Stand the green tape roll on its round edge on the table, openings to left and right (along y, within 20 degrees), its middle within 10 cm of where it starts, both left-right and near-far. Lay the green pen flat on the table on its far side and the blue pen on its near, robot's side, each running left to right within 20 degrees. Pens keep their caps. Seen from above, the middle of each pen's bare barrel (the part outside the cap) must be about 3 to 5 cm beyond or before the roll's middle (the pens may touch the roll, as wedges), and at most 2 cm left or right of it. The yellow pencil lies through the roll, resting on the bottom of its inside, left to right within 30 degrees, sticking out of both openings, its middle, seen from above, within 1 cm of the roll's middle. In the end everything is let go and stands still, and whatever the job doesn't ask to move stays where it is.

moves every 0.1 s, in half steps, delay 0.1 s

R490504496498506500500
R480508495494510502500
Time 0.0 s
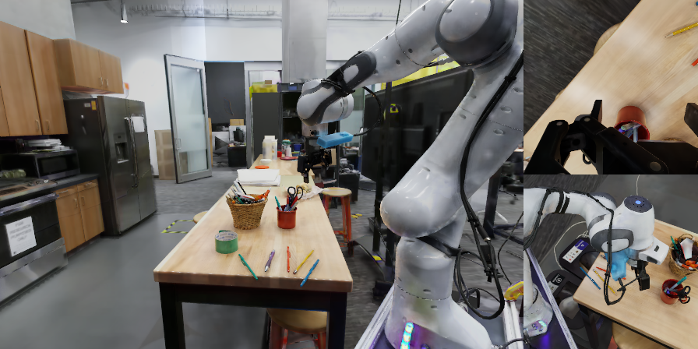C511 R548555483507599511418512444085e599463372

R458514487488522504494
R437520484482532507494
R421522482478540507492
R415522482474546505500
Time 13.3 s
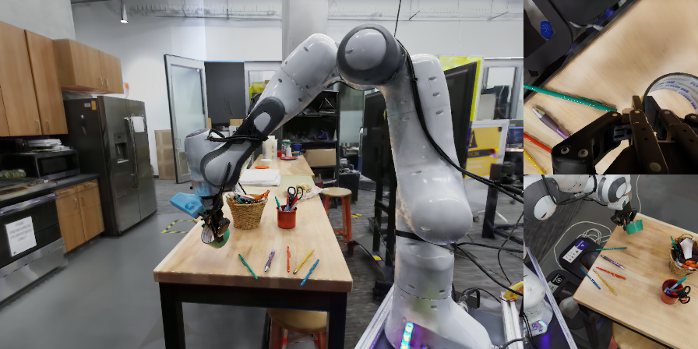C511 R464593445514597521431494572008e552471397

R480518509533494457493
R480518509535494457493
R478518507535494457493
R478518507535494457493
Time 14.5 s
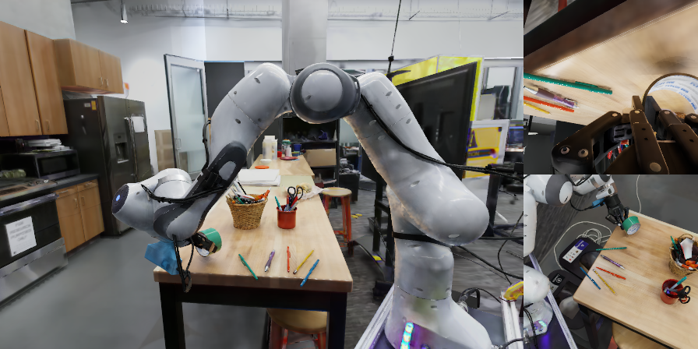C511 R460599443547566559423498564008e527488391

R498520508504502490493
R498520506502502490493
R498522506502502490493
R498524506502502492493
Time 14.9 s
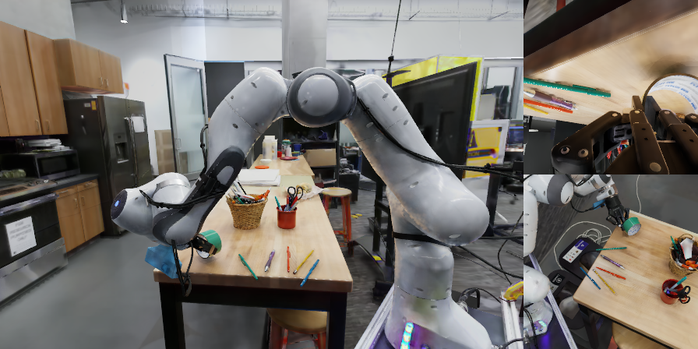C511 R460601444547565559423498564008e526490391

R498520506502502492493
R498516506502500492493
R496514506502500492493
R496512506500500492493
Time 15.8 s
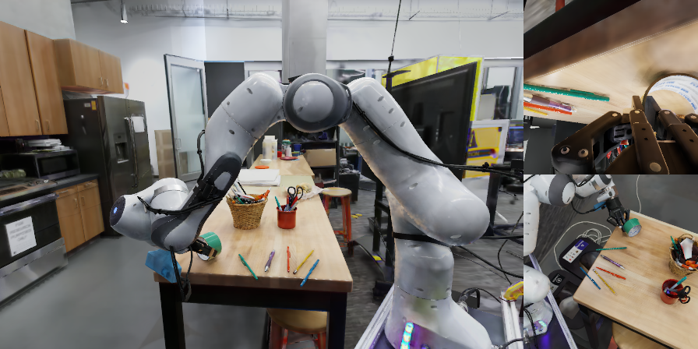C511 R460603445549563560423498564008e524492390

R500504498
R502506498
R502506498
R502506498
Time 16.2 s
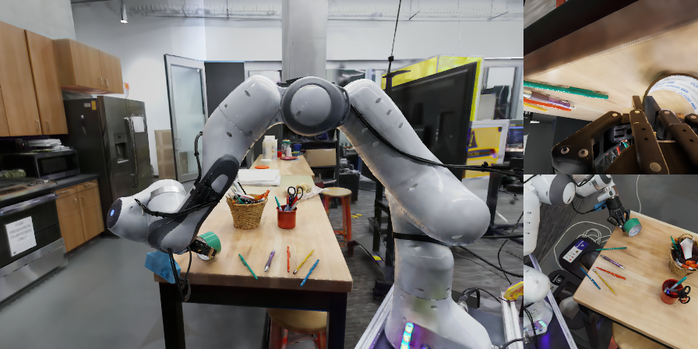C511 R459603445550562561423500564008e523493390

R502506498
R502506498496502502525
R502506498498502502525
R502506498498500502524
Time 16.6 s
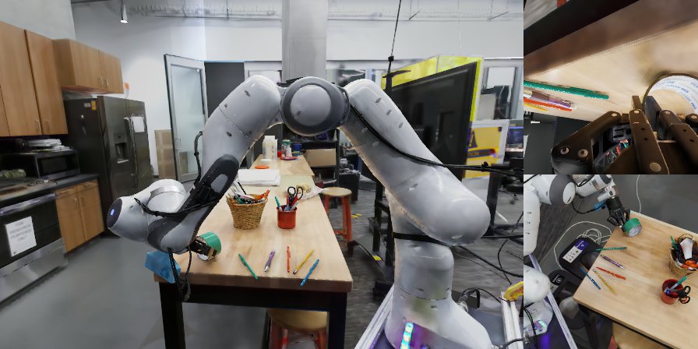C511 R460603445551562560423501564013e523493390

R498500500500500502515
R498496500500500502506
R498492502
R498492502
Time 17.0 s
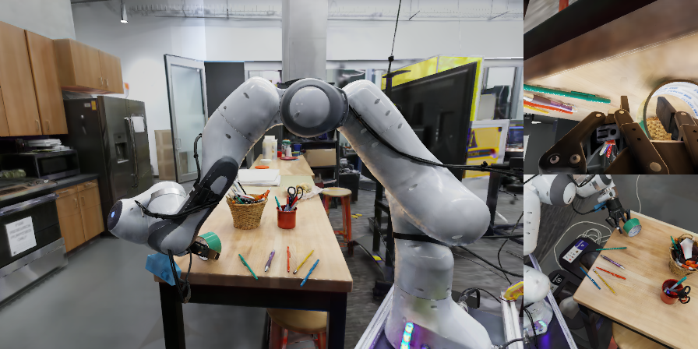C511 R460605444551562559423501564033e522494390

R498494502
R500494500
R502494500
R502496500
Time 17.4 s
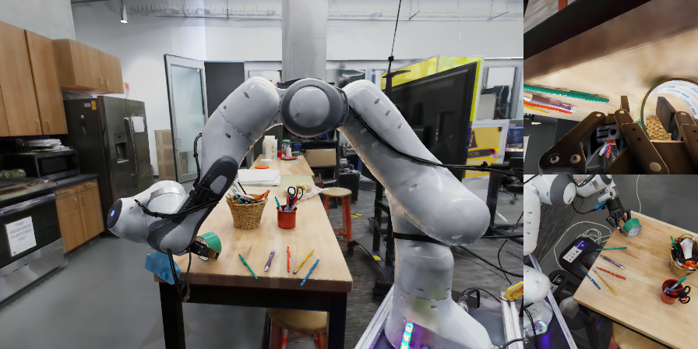C511 R459604445551563559424501564033e522494390

R502496498
R492492486
R483490474
R469484455
R460480439498498500500
R470464435490488498500
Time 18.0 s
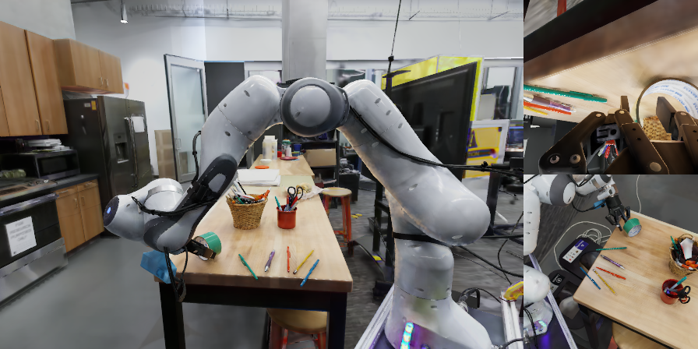C511 R456603442549564559423500564033e523493389

R486454438482480499500
R509446452474472499500
R525442463468466501500
R541448473466462501505
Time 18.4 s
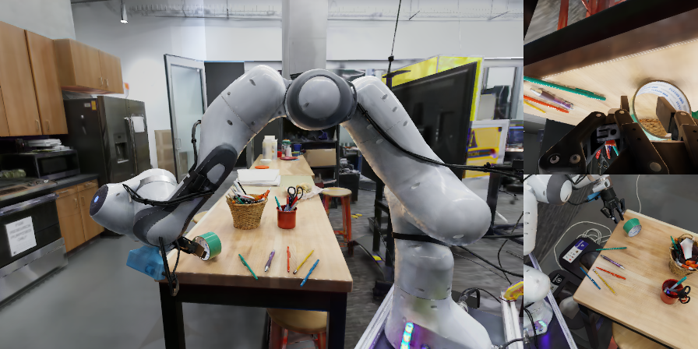C511 R451597434542569558417504556033e526489388

R551458480464460503505
R558470486462460503505
R562480490462460503500
R564488496462460501500
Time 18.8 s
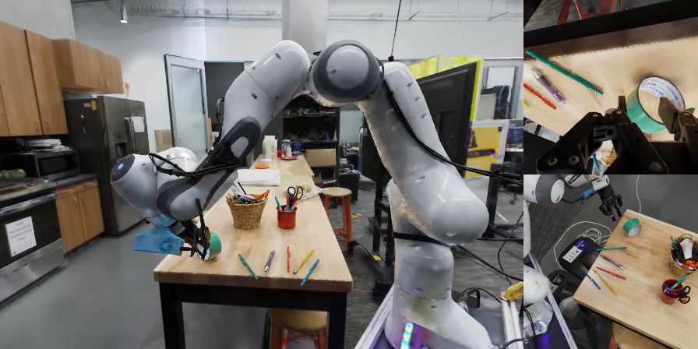C511 R454590432530580552408510538038e538478389

R564496500464458503500
R564502506464458503500
R564508508464458503500
R564512514464458503500
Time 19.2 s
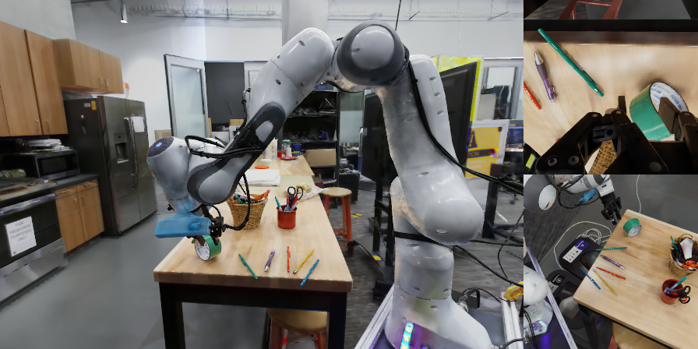C511 R461590434518589541402513516038e551471391

R563516518464458503500
R563522524466458503505
R563526528466460503505
R563530530466460505500
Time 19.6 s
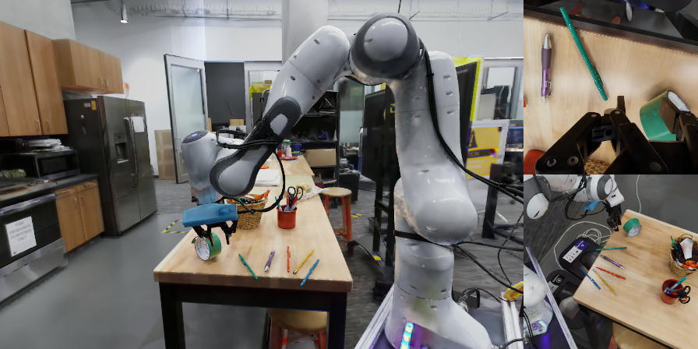C511 R468592438509596526401511494042e559467393

R563532532466460505500
R561538532466458505500
R557542532468460503500
R541532521478470503500
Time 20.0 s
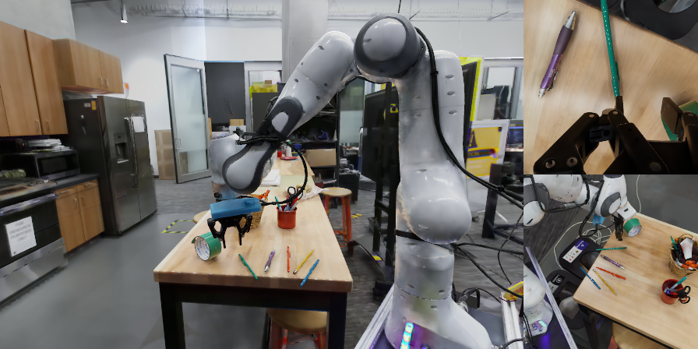C511 R477598445502600507404504471043e563466395

R528538511486478500500
R516544502490484500500
R510550498492488500500
R508550502492490498500
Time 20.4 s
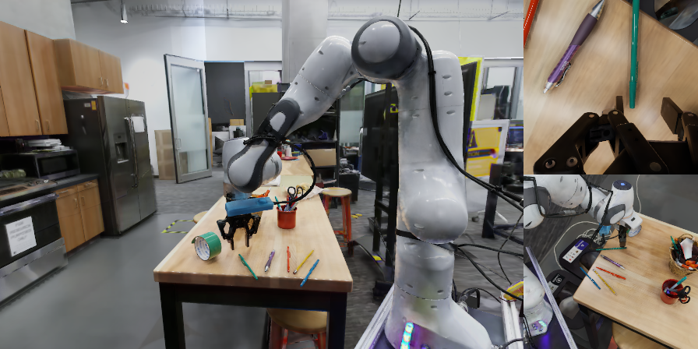C511 R481601447500600502407501463043e563466397

R506546504494494498500
R504540502496496498500
R502536502
R500530500
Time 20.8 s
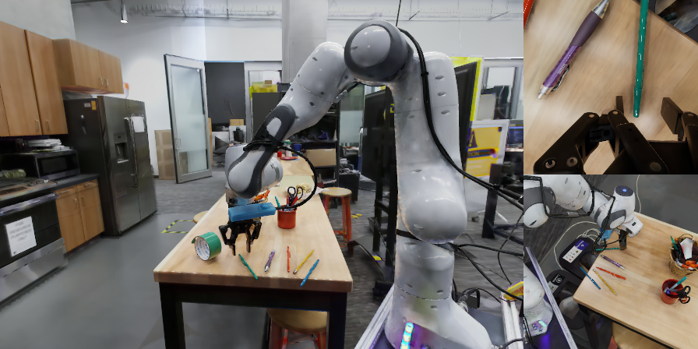C511 R481606447500600500408500461043e560468398

R502530498
R502528498
R502526498
R502526498
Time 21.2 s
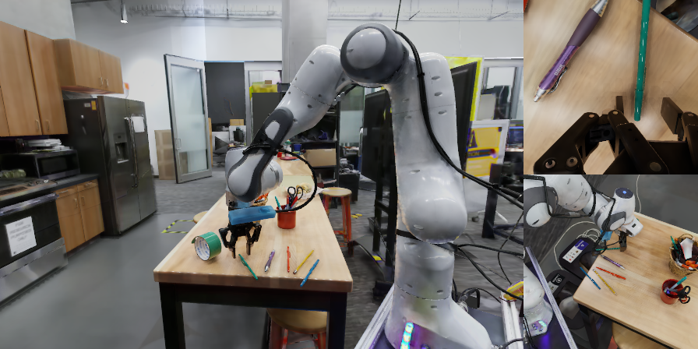C511 R481608447500600500408500461043e559468399

R502522498
R502520498
R502516498
R502514498
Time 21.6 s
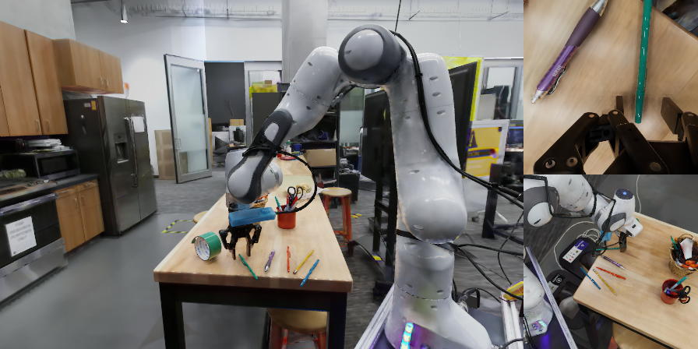C511 R481609447500600500408500461043e558469399

R502514498
R502514498
R502514498
R500510500
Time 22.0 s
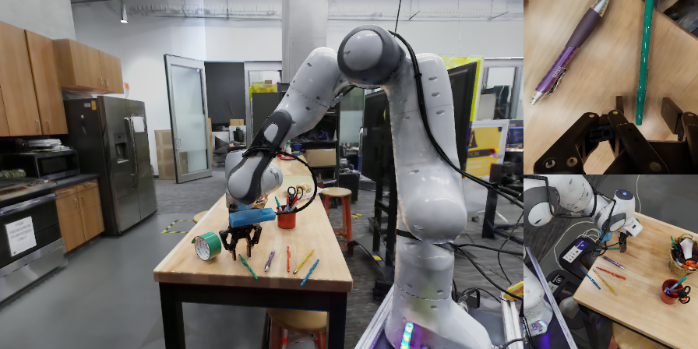C511 R482610447500600499408500461043e558469400

R498506500
hold
R496498500
R496498500
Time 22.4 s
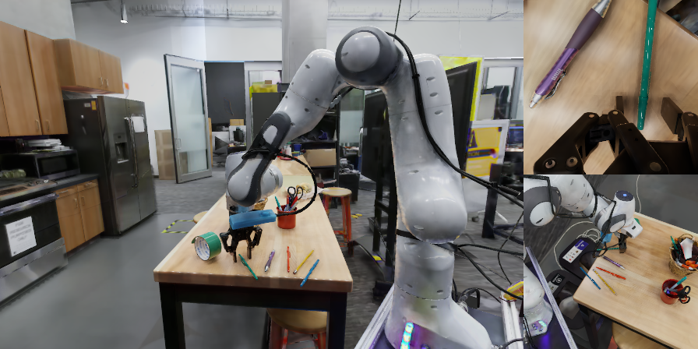C511 R482611447501600499408500460043e557469400

R496498500
hold
hold
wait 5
R502500500500500498460
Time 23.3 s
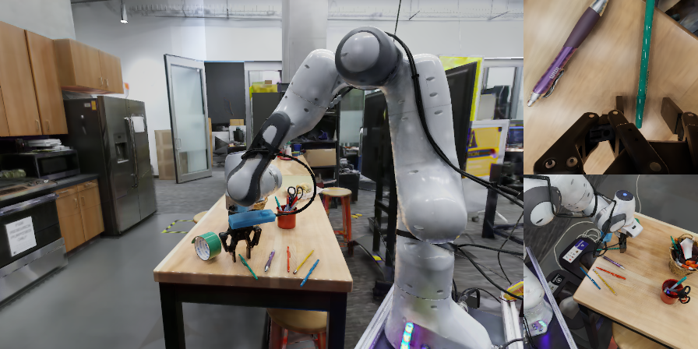C511 R481611447500600499408500460043e557469400

R500500500500500498460
R502500500500500498460
R504500500500500498469
R506502500500500498478
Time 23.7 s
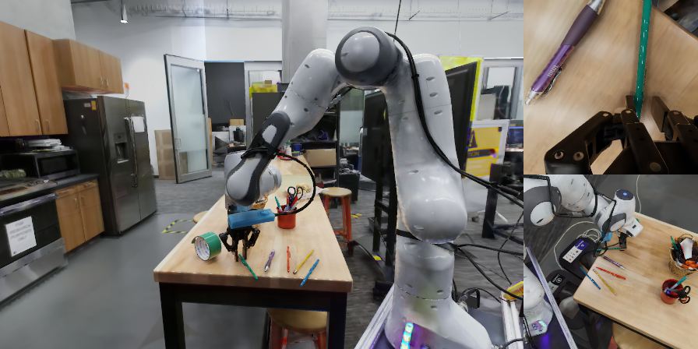C511 R481610447500600499408500460018e557469400

R508502500500500498487
R508502500500500498490
R508502500500500498490
R508502500500500498490
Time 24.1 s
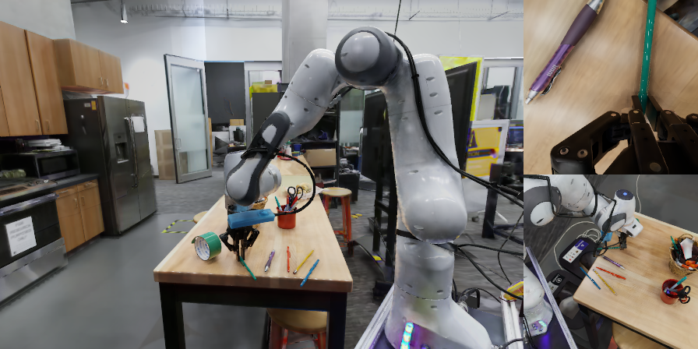C511 R481610447500600499408500460010e557469400

R508502500
R508502500
R508502500
R508502500
R508486500
R508470500
R506440502500506498490
R500412502502512500490
R490388508504528502490
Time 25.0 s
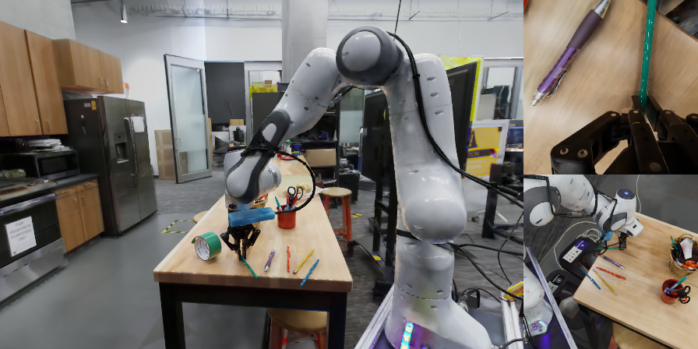C511 R482608447502600498408501461010e558469400

R486376512504540502490
R479384521504548502490
R473396529504552502490
R463418539506556502490
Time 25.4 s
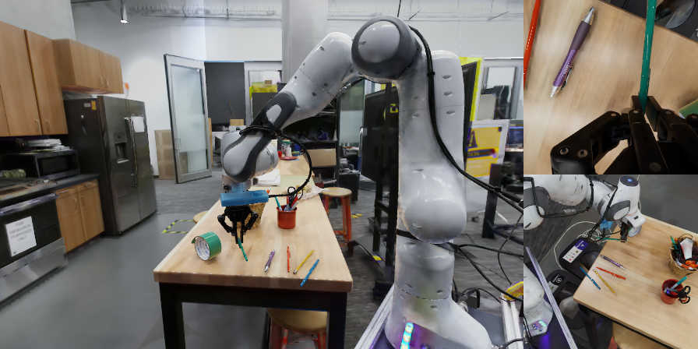C511 R479592449502600497401501483010e564466397

R455434545506556502490
R446452554504556500490
R436464562504556500490
R424480570504556498490
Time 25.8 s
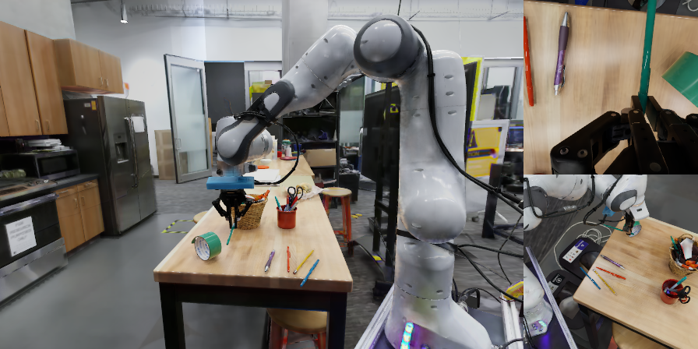C511 R474584454501600498400501508010e564466397

R416492576502556498490
R432498558502540498490
R430502560502540500490
R430500556502540500490
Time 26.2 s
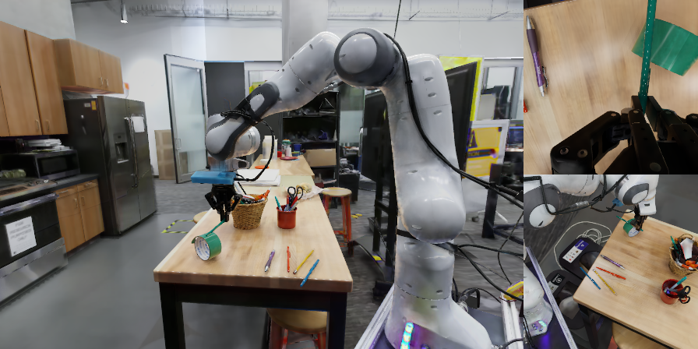C511 R465583464501600499406502534010e555470402

R435496550502536502490
R435496546500532502490
R441496540500530502490
R445494534500526502490
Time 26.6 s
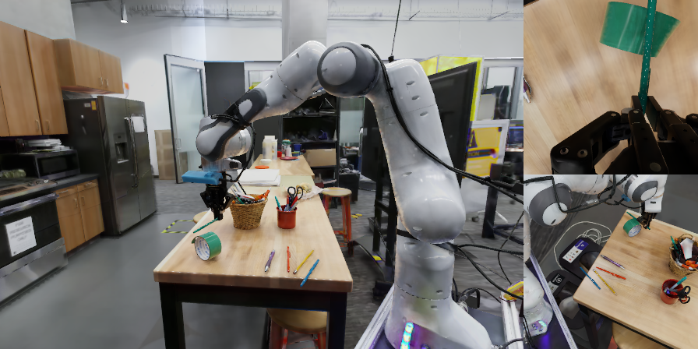C511 R459584471502600500413502550010e549475406

R449494530500524502490
R455494523500520502490
R462492515500514504490
R464492513500512504490
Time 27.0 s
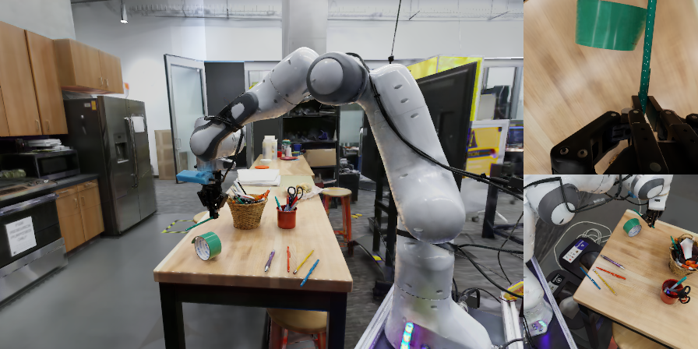C511 R455584475502600500418502558010e545478409

R466492511498512504490
R468490511498512504490
R466490513500512504490
R470490511500510504490
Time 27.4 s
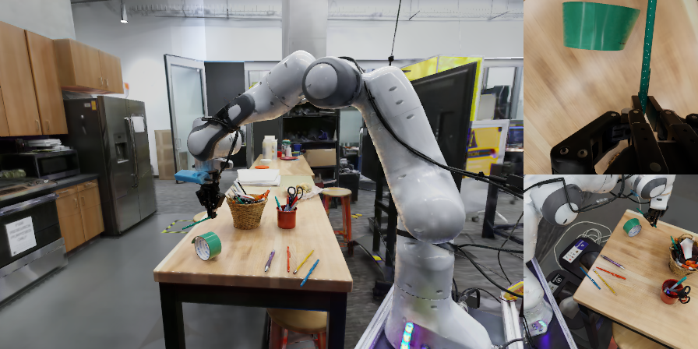C511 R453585477502600500421502561010e543480410

R474492505500508502490
R478492501500506502490
R478490499
R480490499
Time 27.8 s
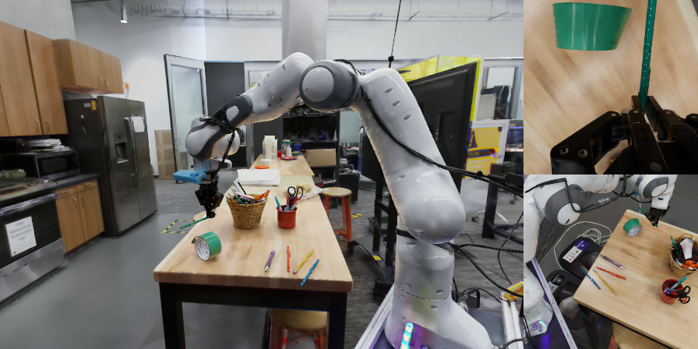C511 R452585478502600500422502563010e542481410

R482490499
R484490496
R490494496
R494498496
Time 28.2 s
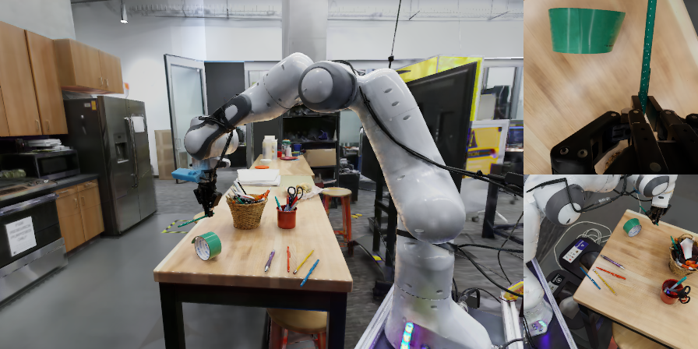C511 R450583478501600500423501564010e541481410

hold
hold
hold
hold
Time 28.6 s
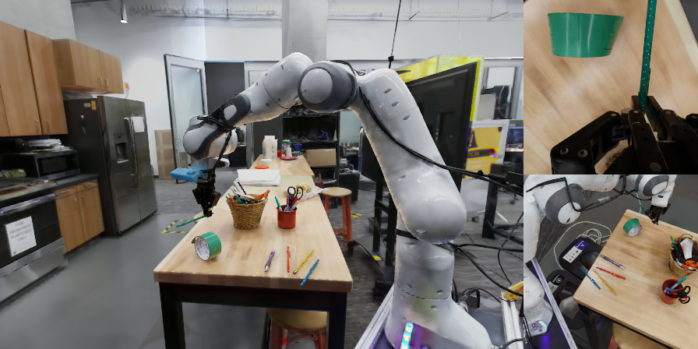C511 R449584478501600500423501564010e541481410

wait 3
R498514500
R498530498
R496560498
R494582498
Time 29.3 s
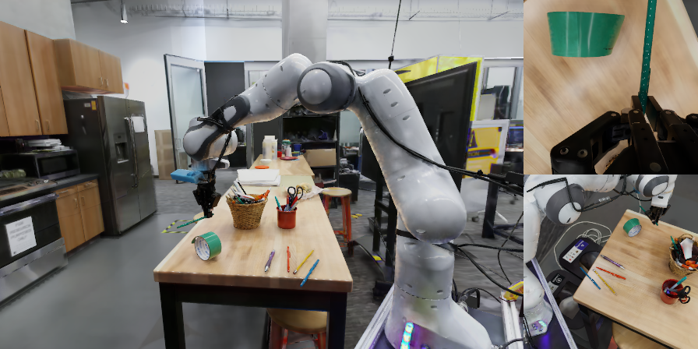C511 R450586477502600499424502564010e540483411

R494582500500498504490
R496588498
R500586496
R500568494502496506490
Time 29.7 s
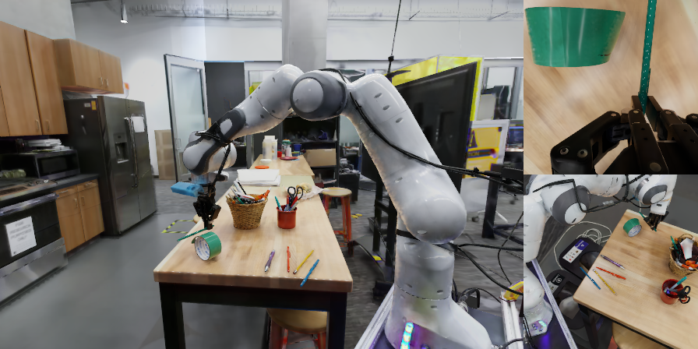C511 R449599478503600499424503565010e536486412

R506560490502496506490
R510552484500496506490
R512538484500496504490
R515526480500496504490
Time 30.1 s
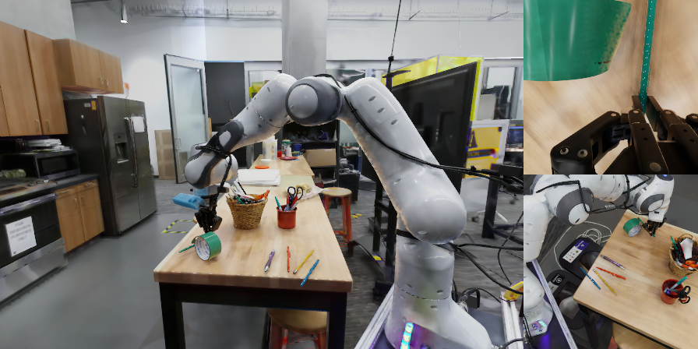C511 R450607477502600499424502565010e534488413

R517516477500496504490
R515510480502496506490
R517504477502496506490
R519498475500496506490
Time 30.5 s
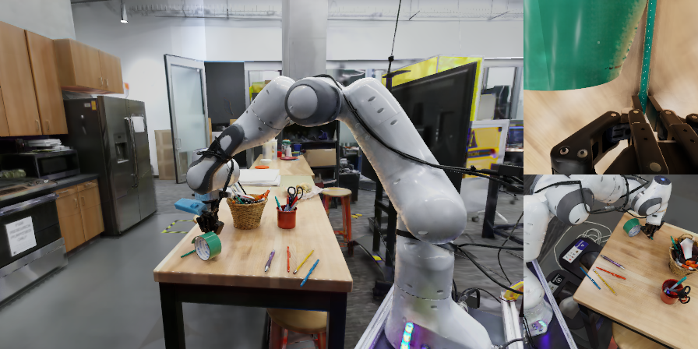C511 R452610476502600499424502565010e534488413

R523500473
R525500471
R527500469
R529500469
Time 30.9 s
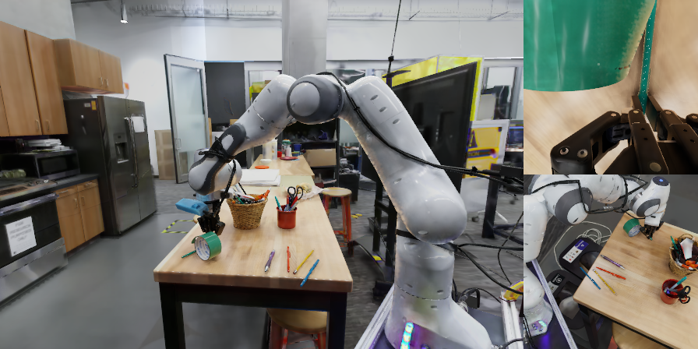C511 R453610475501600499425501566010e535487412

R525500471
R521500475
R517500479
R515500482
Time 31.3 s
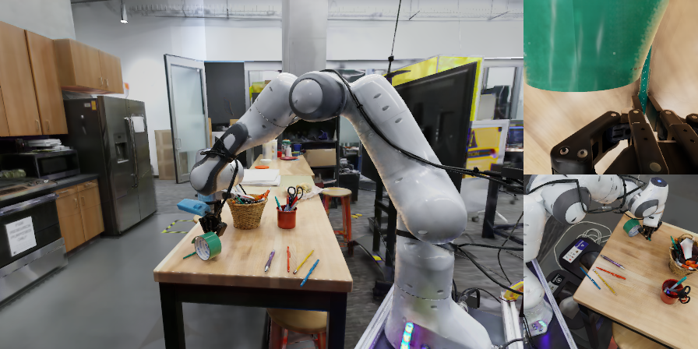C511 R454610473501600499424501566010e537485411

R513500482
R512500486
R508500492
hold
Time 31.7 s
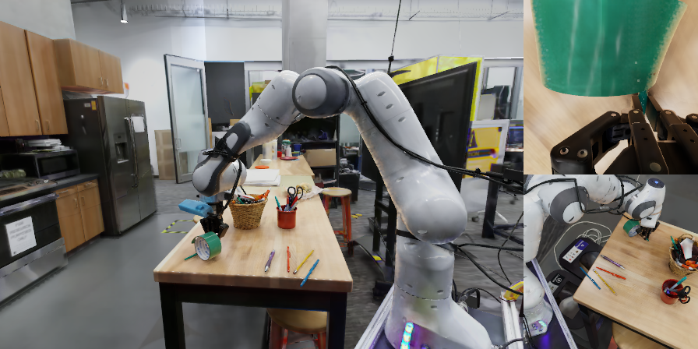C511 R456610471500600499423501564010e538484411

R500500504
R498500506
R498500508
R498500508
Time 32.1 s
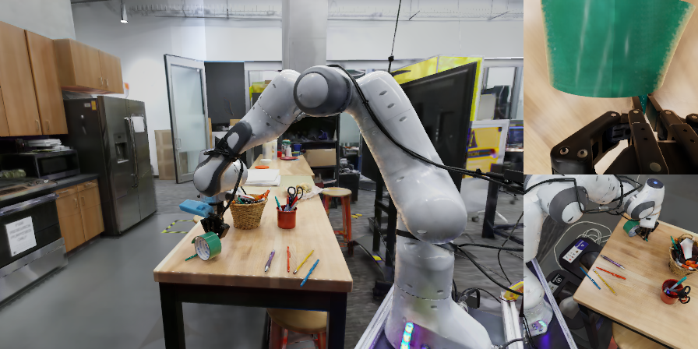C511 R456610470500600499423501564010e538483411

R496500506
R496500504
R494500502
R494500502
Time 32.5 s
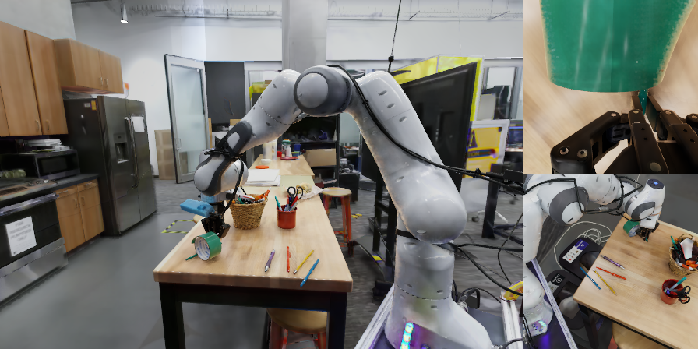C511 R457610471500600499423501564010e539483411

R494500502
R494500504
R496500504
R498502504
R498504502
R500504502
R500504502
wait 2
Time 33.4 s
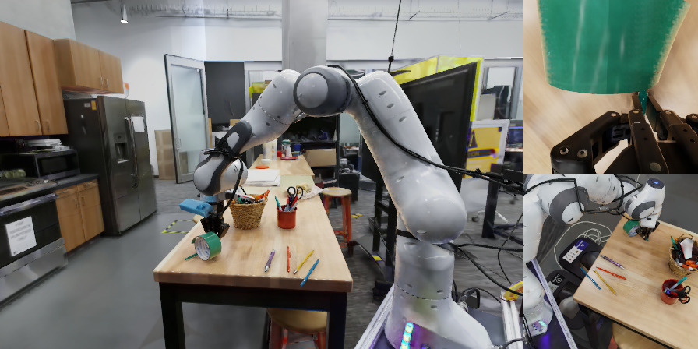C511 R456610471500600499423500564010e538484411

hold
hold
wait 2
R502500500500500498515
R502500500500500498515
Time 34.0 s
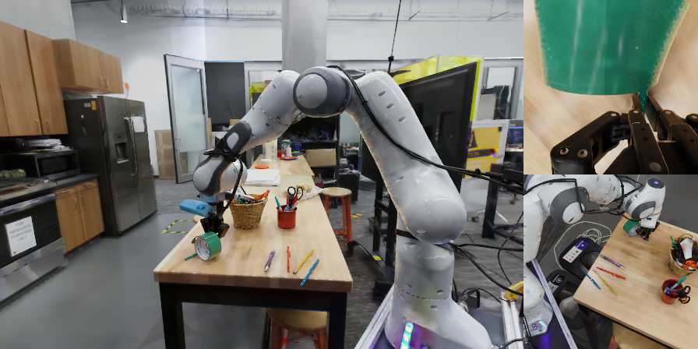C511 R456610471500600499423500564010e538484411

R502500500500500498515
R502500500500500498507
hold
hold
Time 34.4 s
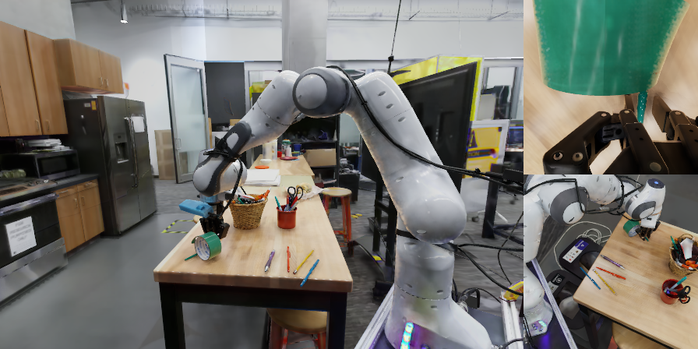C511 R456610471500600499423501564025e538484411

hold
hold
hold
hold
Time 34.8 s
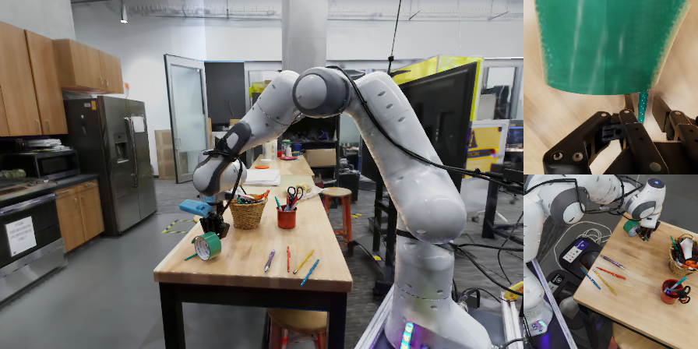C511 R456610471500600499423501564025e538484411

hold
R502482502
R504464504
R530440491500498500500
R557418478
R585424461500496502500
R603436449500494502500
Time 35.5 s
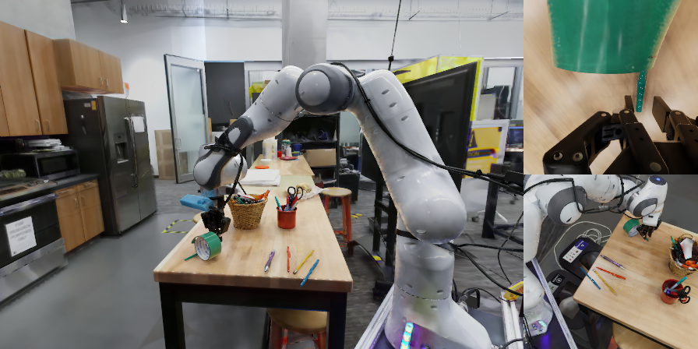C511 R458604472501600499423501564025e541481410

R614454441500492502500
R591470449500492502500
R589482451500492504506
R589488453500492506506
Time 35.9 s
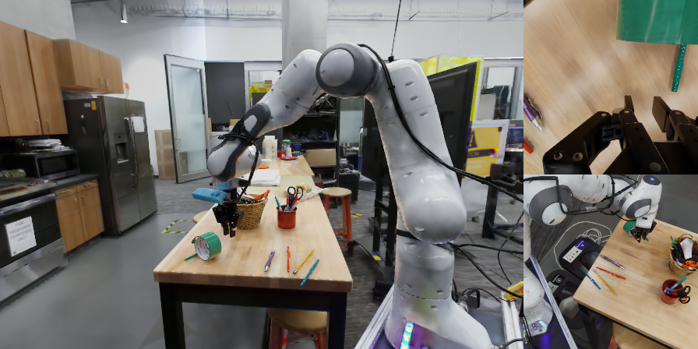C511 R472598467503600499422503563027e552473405

R597492451502490506500
R579492460502492508500
R581490458502492508500
R585490457502492508500
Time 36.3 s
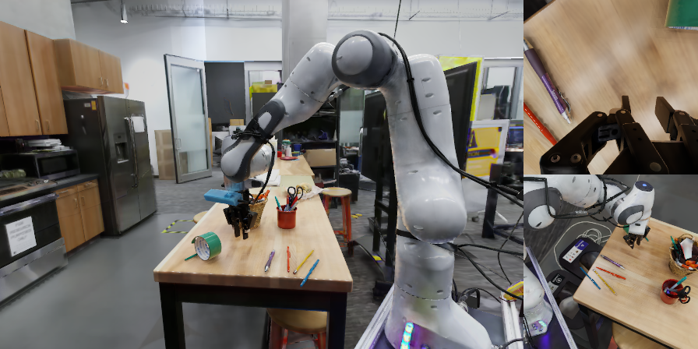C511 R482598462504600498421504561031e558469402

R597492455502490508500
R577490464502492508500
R581490462502492508500
R583490460502492508500
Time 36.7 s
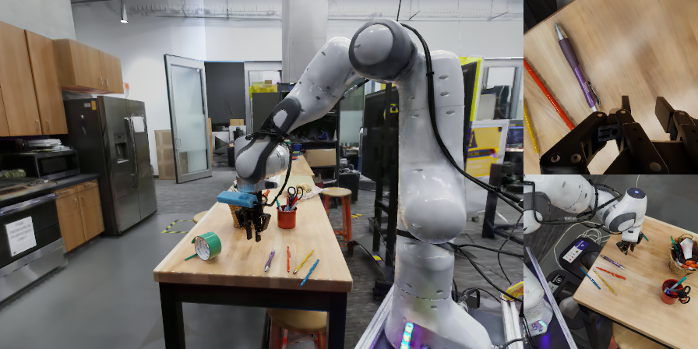C511 R493599458504600498420505560031e566466398

R595492455502490508500
R575492462504492510500
R579492460504492510505
R583492458504492510505
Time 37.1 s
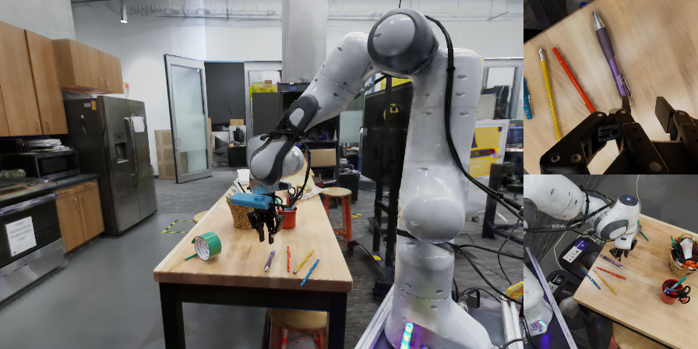C511 R505599453504600498419505558032e575463394

R593492455502490508500
R573492464502492510500
R575490462502492510500
R579492460504492510500
